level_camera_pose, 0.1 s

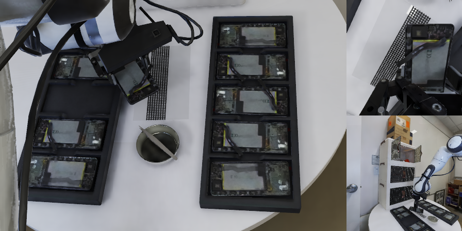R -188 801 637, 2 100 1, -88 2 -48, 71. Camera 864, -10 83 54, 99 12 0
R453700409502600501412502452071

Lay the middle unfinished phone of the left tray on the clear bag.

R460699411500600500403500477049
